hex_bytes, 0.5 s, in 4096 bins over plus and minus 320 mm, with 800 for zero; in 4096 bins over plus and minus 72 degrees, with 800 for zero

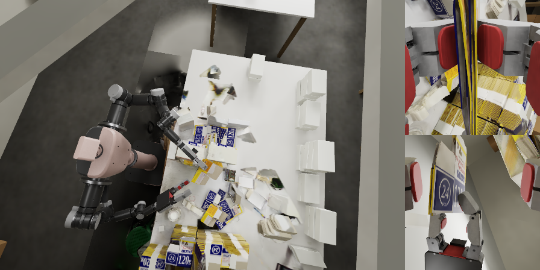R -90 1248 -89, 85 -16 51, -20 79 58, 101. L 27 1153 35, 60 59 -54, 37 -80 -47, 11. Camera 1522, 1 97 22, 100 -1 0

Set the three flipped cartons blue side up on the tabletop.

7986DB8C072B8017A8356800800800800800800E54
